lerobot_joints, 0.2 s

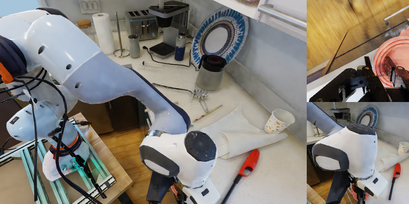R joints -67 10 1 -125 0 135 -12, 225 -507 16, 0 0 -100, 82 57 0, 28. Camera 38 -571 658, 46 53 -71, 75 -66 0
{"j1.pos": -67.1, "j2.pos": 10.0, "j3.pos": 1.1, "j4.pos": -125.1, "j5.pos": 0.4, "j6.pos": 135.3, "j7.pos": -12.1, "grip.pos": 31}

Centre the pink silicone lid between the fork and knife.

{"j1.pos": -67.2, "j2.pos": 9.9, "j3.pos": 1.2, "j4.pos": -125.1, "j5.pos": 0.4, "j6.pos": 135.2, "j7.pos": -12.1, "grip.pos": 0}
